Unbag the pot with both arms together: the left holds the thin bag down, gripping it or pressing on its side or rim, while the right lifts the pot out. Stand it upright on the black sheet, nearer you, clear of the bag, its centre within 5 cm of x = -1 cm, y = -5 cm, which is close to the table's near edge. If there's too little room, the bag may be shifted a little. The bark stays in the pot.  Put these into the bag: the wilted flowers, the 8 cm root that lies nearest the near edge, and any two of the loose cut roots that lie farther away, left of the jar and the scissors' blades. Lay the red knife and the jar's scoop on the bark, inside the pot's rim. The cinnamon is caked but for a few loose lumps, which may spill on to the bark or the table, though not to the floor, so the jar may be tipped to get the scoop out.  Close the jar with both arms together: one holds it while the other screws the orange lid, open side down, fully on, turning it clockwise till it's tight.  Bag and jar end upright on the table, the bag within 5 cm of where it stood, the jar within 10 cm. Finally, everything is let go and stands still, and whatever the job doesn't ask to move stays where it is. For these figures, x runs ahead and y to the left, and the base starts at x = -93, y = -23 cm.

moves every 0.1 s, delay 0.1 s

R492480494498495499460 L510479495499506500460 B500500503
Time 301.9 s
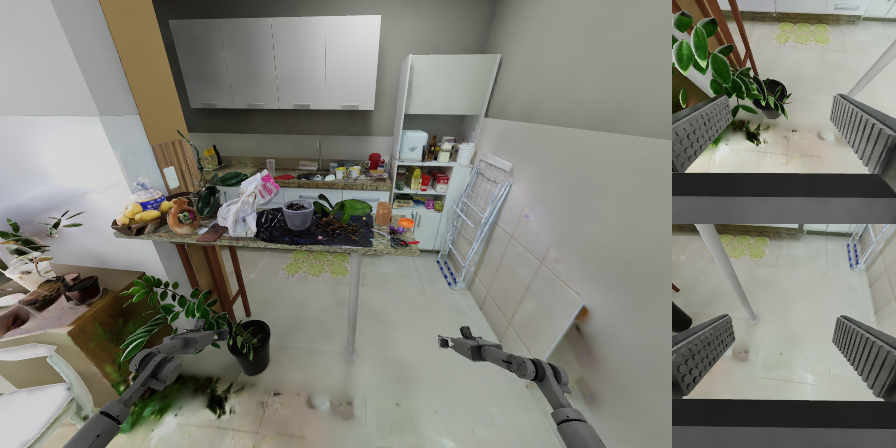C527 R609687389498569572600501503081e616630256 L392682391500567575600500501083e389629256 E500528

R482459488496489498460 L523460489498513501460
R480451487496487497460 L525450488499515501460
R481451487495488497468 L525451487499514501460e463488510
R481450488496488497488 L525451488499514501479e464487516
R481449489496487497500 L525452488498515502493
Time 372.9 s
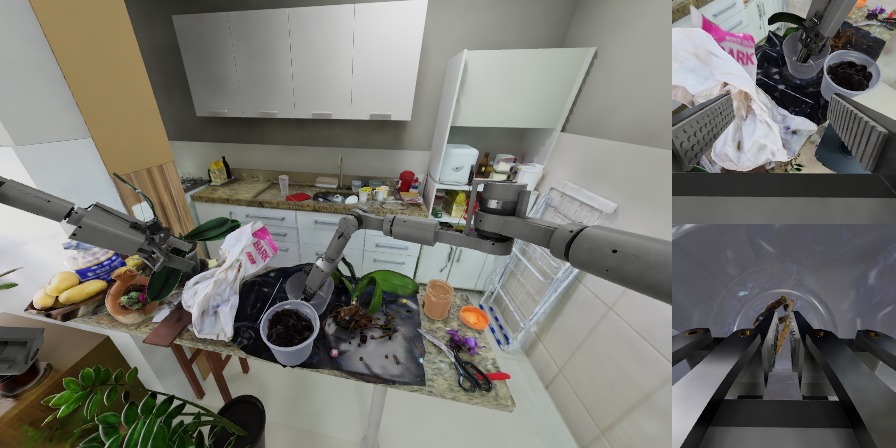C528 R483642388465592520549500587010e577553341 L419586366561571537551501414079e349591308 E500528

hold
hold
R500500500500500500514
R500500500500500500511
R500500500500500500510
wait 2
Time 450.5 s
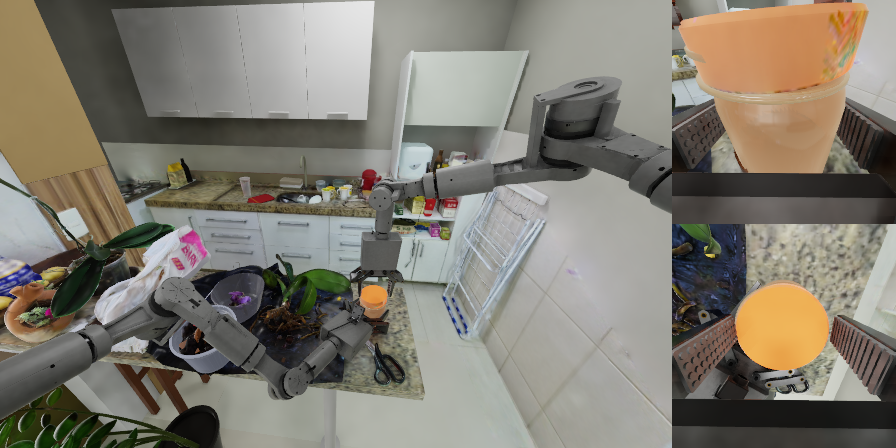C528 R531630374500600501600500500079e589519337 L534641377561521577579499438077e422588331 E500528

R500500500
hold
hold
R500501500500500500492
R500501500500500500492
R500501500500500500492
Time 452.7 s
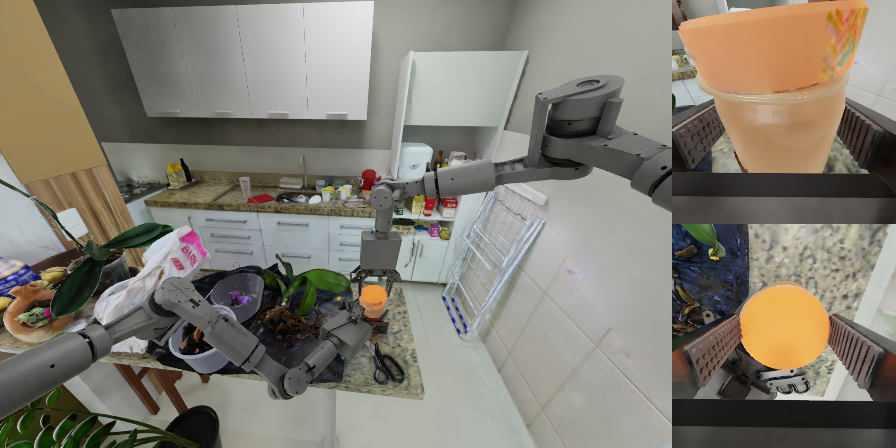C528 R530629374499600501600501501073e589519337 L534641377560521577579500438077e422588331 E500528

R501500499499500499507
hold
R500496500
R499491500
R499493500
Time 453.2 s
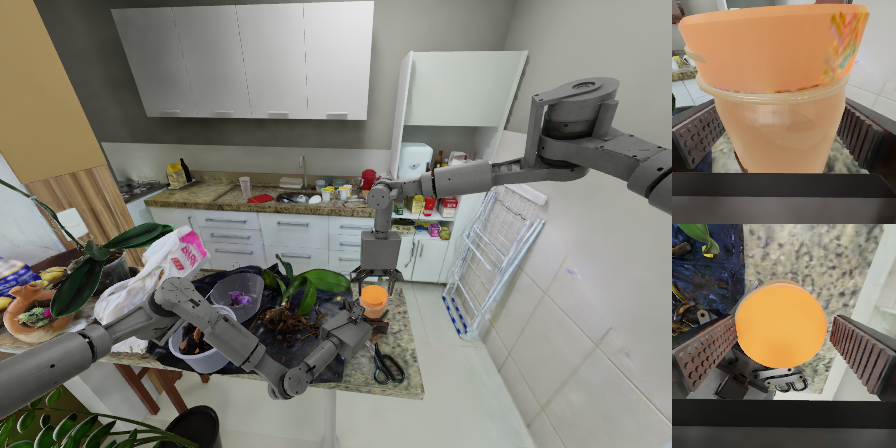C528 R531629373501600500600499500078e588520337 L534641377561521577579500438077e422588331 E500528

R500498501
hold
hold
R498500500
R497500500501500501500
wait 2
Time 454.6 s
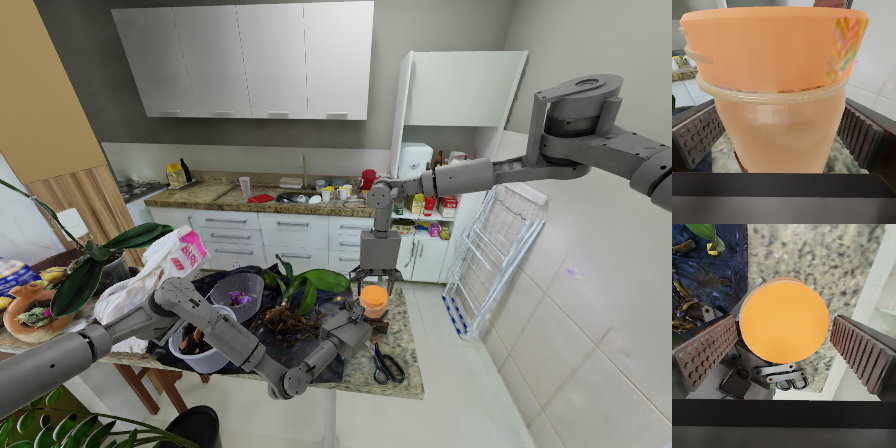C528 R530628373500600500600500501078e588519337 L534641377561521577579500438077e422588331 E500528

R500504500
R500504500
R500504500
R500504500
R501504500
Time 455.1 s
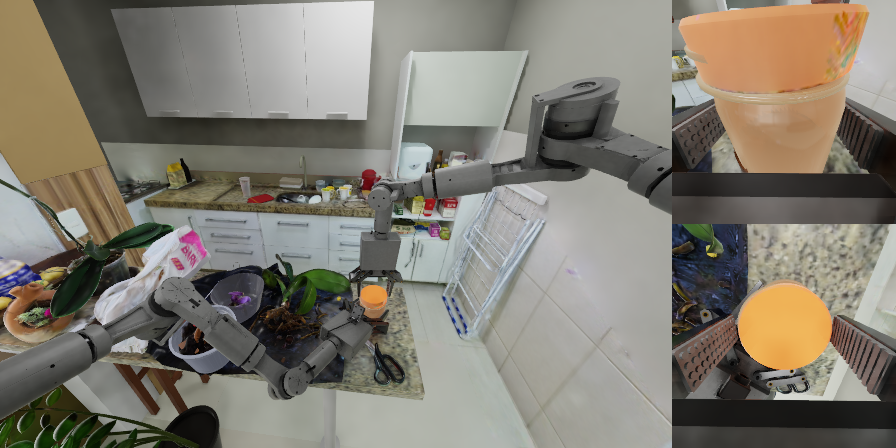C528 R530630374500600500600500501078e588520337 L534641377561521577579500438077e422588331 E500528

R500504499
R500503500
hold
hold
hold
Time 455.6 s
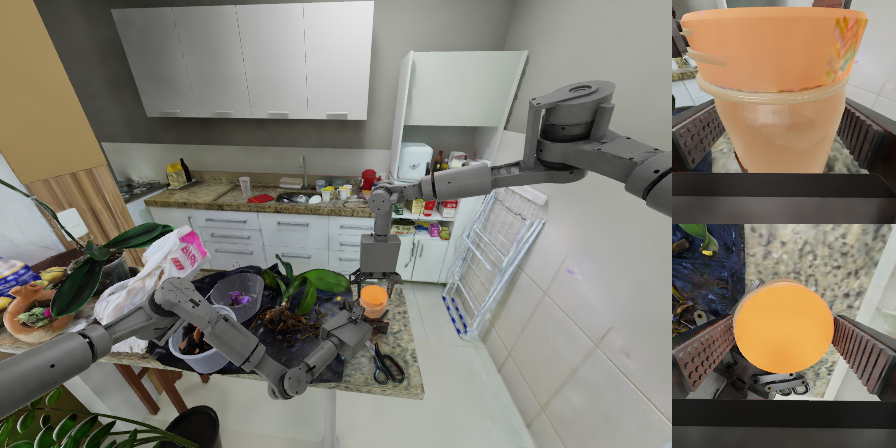C528 R531631373500600500600500501078e588520338 L534641377561521577579500438077e422588331 E500528

R500500499500500500492
R500499500500500500492
R500499500500500500484
R500500500500500500484
R500500500500500500492
R500500500500500500492
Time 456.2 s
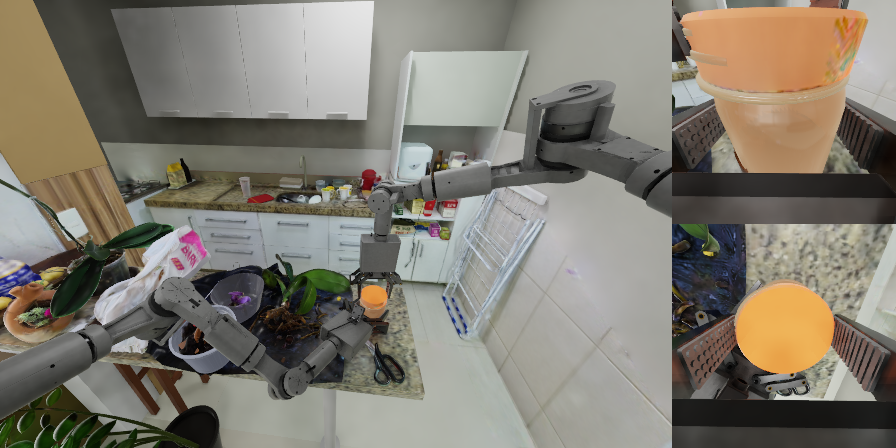C528 R530631374500600501600500501075e588520338 L534641377561521577578500438077e422588331 E500528

R500500500500500500492
hold
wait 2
R500500500499522500490
R500501500499544499490
R500501500500549499490
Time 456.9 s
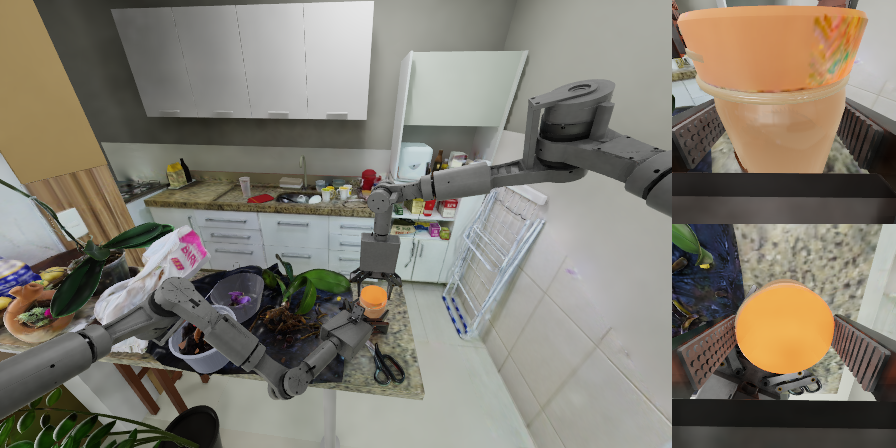C528 R531631374500600500595500468075e587519337 L534641377561521577578500438077e422588331 E500528

R500500500501550500490
R500499500500550500490
R500499500500548500490
R500501500500549499490
R500502501500549499490
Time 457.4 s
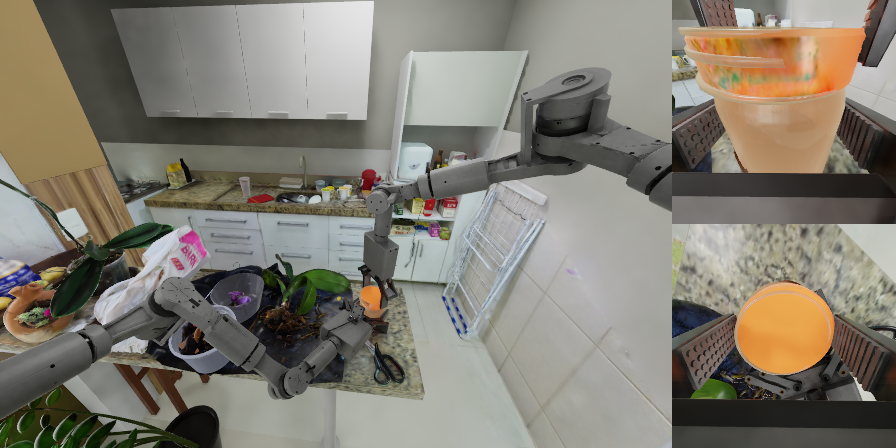C528 R531632373500600499536499407075e584516336 L534641377561521577579500438077e422588331 E500528

R500503500500549500490
R500502500500549500490
R500502500501549499490
R500501501501549499490
R500499501500549500490
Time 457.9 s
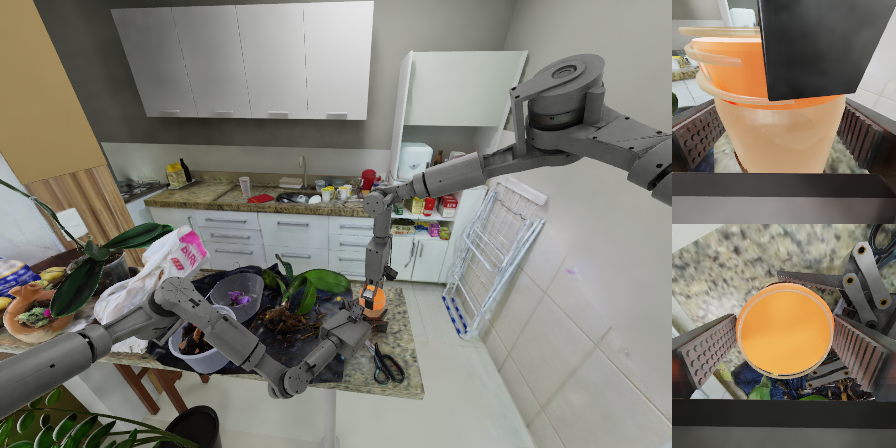C528 R531633373501600500445500417075e579513333 L534641377560521577579500439077e422588331 E500528

R500499501500549500490
R500501501501551500490
R500500500500500500490
R500500500500500500490
R500500500
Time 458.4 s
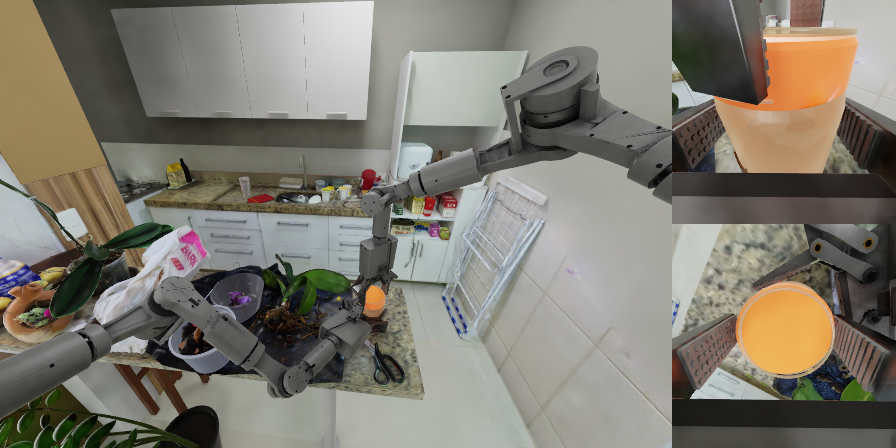C528 R530633373500600500414500449075e575510331 L533641378560521577579500438077e422588331 E500528

R500498500
hold
R500499500500506500490
R500500500500510500490
R500500500500500500490
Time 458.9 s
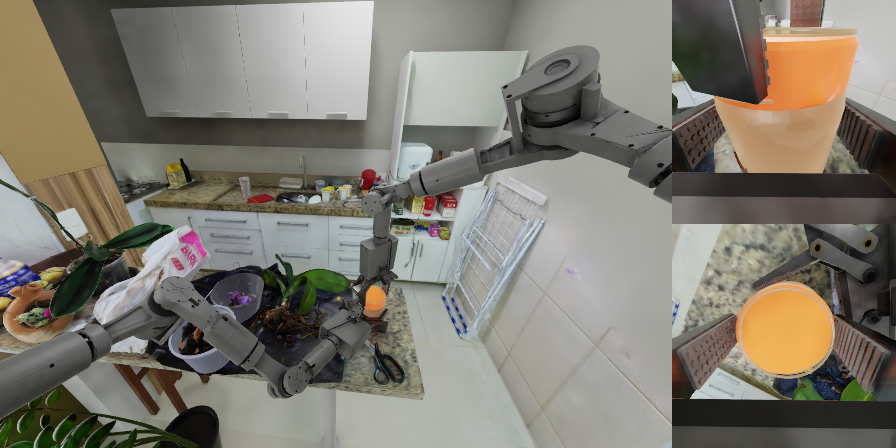C528 R530633372501600500414500450075e576510331 L534641377561521577579500438077e422588331 E500528

hold
hold
hold
hold
L500500500500500500514
hold
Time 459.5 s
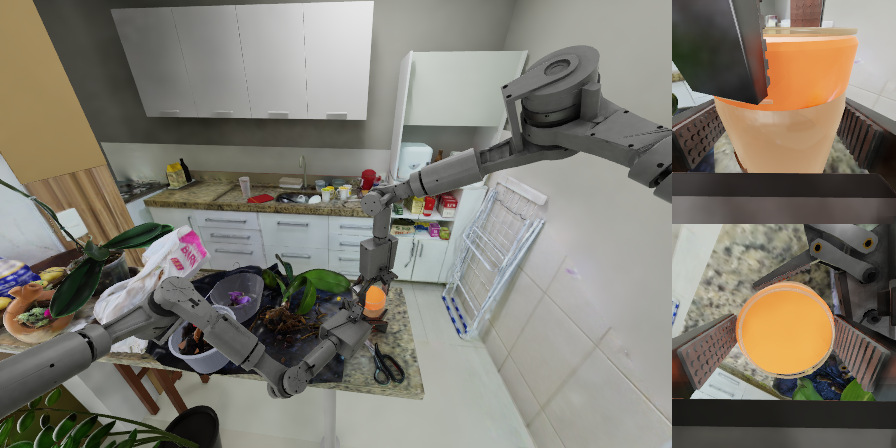C528 R530633372501600500414500450075e576510331 L534641377560521577579500438077e422588331 E500528

hold
hold
hold
hold
hold
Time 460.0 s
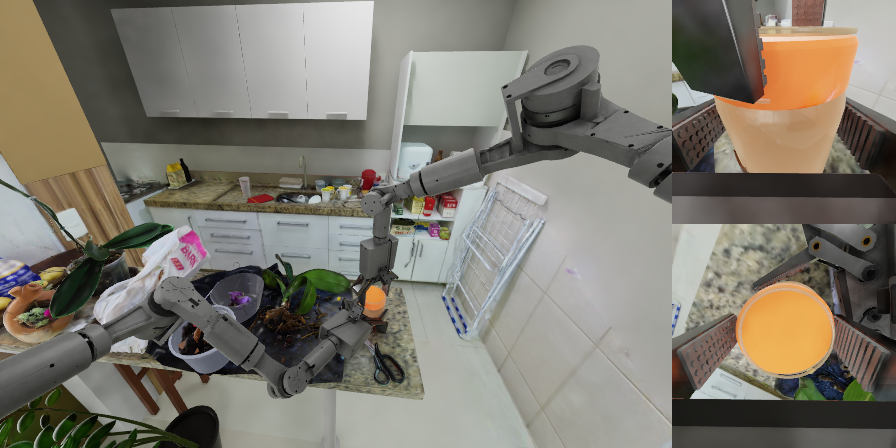C528 R530633372501600500412500452075e576510331 L533641377560521577579500438078e422588331 E500528

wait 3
L495499493e496501501
L484495478e488503501
L476492468e482504502
L479493473e484503501
L490497489e492501501
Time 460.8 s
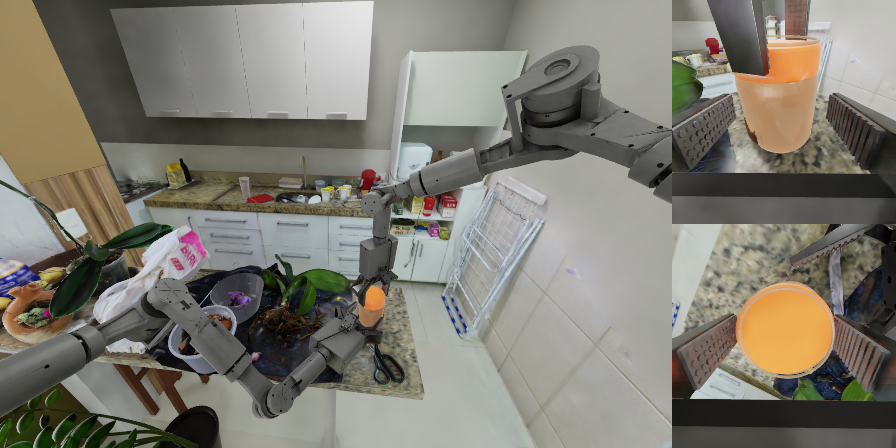C528 R530633372500600499413500451075e576510331 L526639366561521577578500438078e418589332 E500528

L497500498
hold
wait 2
R500500500500501500514
R500500500500501500506
R500500500500500500505
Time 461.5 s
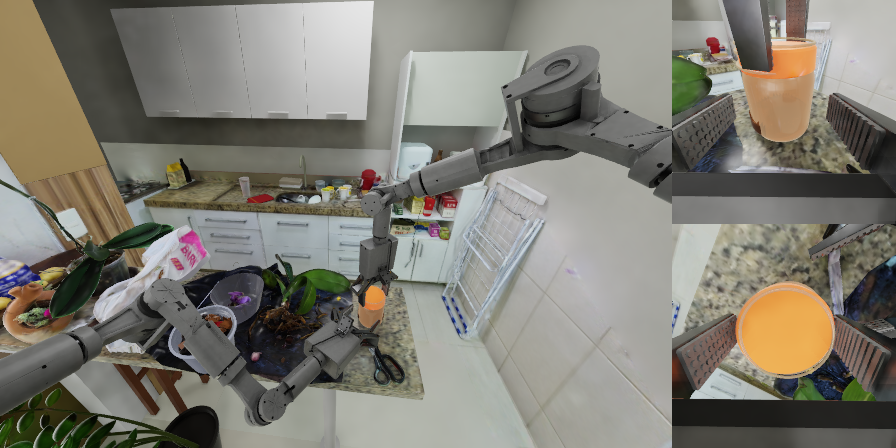C528 R530633372500600500413500451076e576510331 L525639366560521577579500438078e416589332 E500528

hold
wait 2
R500492500 L497486495
R500485500 L493472491
R504475498 L491466490
R508467496 L491467489
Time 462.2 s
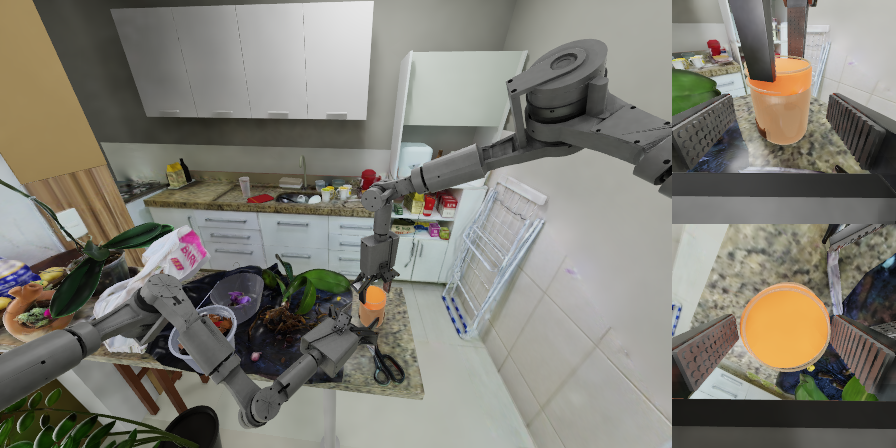C528 R531629372501600499412500452077e577508331 L523631363560521577579500438078e415587333 E500528

R507475498 L496481494
R503487499 L500495498
R502492499 L500500500
R502493499
R502493499
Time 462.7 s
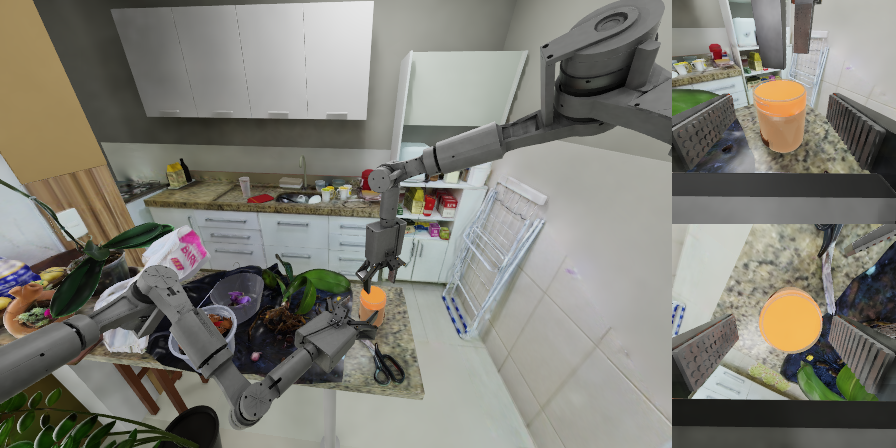C528 R533620372500600500412500453077e580502328 L522624361561520577578500438078e413584335 E500528

R502494499 Le496505498
R502495499 Le496506498
R501496500
R501496500
R501495499
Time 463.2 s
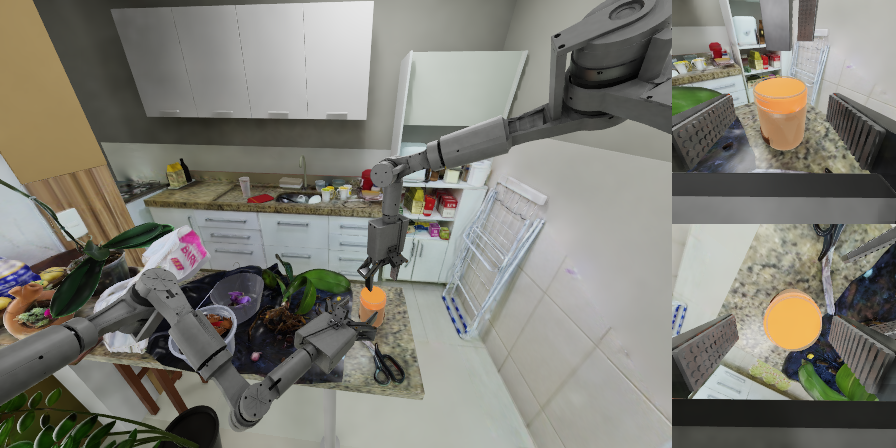C528 R534617371500600500412500453077e581500327 L522625361561521577579500438078e413585334 E500528

R501495499
R501496499
R502496499
R502495500
R501495500 Le496506498
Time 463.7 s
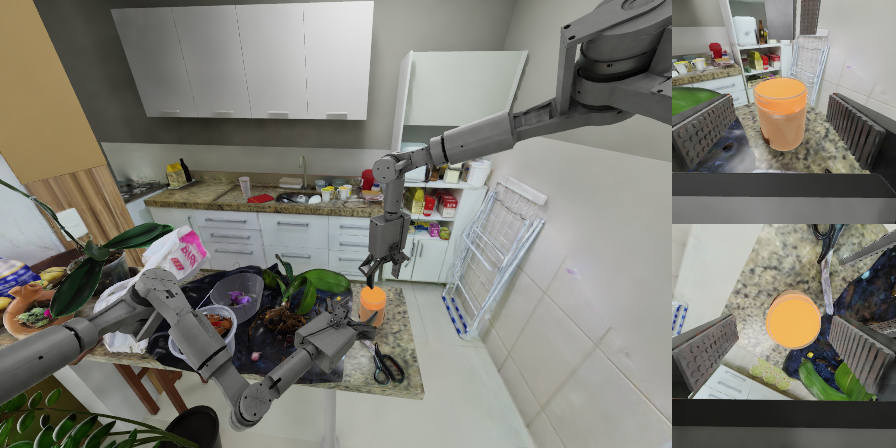C528 R535614371500600500412500453077e582498326 L522625361561521577578500438078e412585334 E500528

R501496499 Le496506497
R501497499
R501498500
hold
hold
